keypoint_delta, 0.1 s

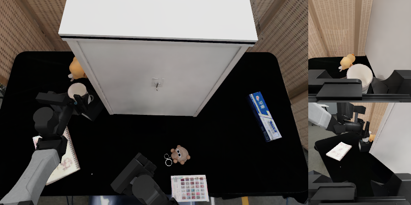R -59 727 40, -58 54 60, 66 -11 74, 74. L -283 742 318, 17 20 97, 98 -9 -16, 67. Camera 906, 2 93 36, 100 -3 0

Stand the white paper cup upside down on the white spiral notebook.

R483487511475462496483487502 L490460477493495502508530491
